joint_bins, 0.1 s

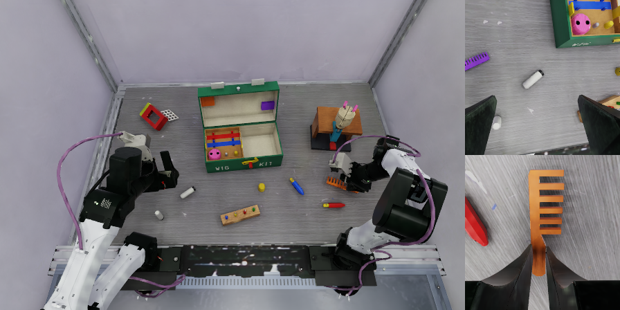R joints -24 88 49 -51 -24 -94, 235 -370 37, 17 38 -91, 94 -35 2, 14. L joints -16 37 49 -49 -2 -20, 204 242 217, 76 -17 -63, -2 -97 24, 87. Camera -159 17 955, 50 2 -87, 0 -100 -2

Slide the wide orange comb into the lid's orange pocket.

144 116 128 137 136 131 0 128 128 128 128 128 128 255
